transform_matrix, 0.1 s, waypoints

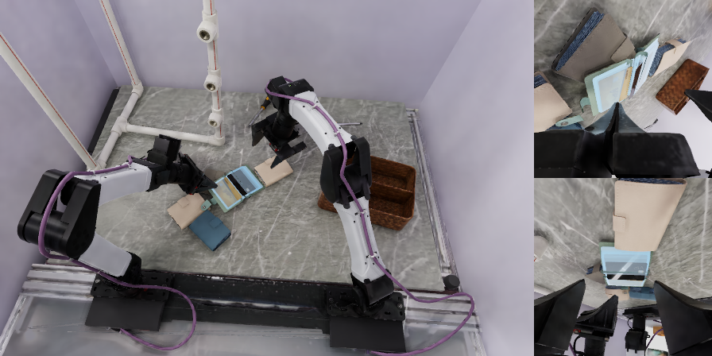R 396 -17 109, 3 19 -98, -73 -67 -15, 88. L 297 135 71, 45 -48 -75, 52 -54 66, 0. Camera -180 -46 910, 52 2 -85, 7 -100 2
right matrix: 0.681 -0.732 0.031 0.396 -0.723 -0.665 0.186 -0.017 -0.116 -0.149 -0.982 0.109; gripper: 0.088
left matrix: 0.725 0.522 0.449 0.297 0.689 -0.544 -0.479 0.135 -0.006 0.656 -0.754 0.071; gripper: 0.000

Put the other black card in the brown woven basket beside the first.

right matrix: 0.685 -0.728 0.033 0.387 -0.720 -0.670 0.183 -0.006 -0.111 -0.149 -0.983 0.106
left matrix: 0.721 0.524 0.454 0.298 0.693 -0.543 -0.474 0.136 -0.002 0.656 -0.754 0.068
